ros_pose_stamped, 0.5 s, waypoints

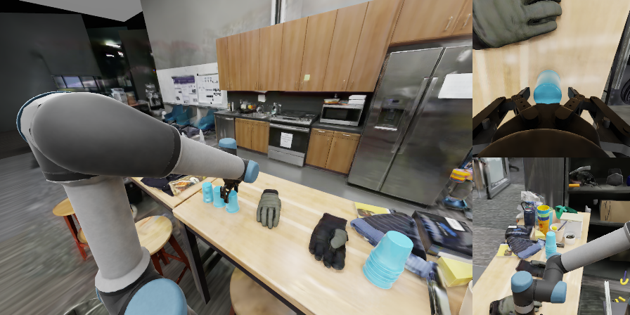R 479 119 81, 0 0 -100, -100 0 0, 85. Camera -33 -244 607, 76 48 -44, 51 -86 -5
pose: {position: {x: 0.4790, y: 0.1185, z: 0.0809}, orientation: {x: 0.708, y: -0.706, z: -0.001, w: 0.000}}
gripper: {position: 0.0846}

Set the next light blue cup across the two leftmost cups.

pose: {position: {x: 0.4760, y: 0.0408, z: 0.1622}, orientation: {x: 0.708, y: -0.706, z: 0.000, w: -0.001}}
gripper: {position: 0.0847}
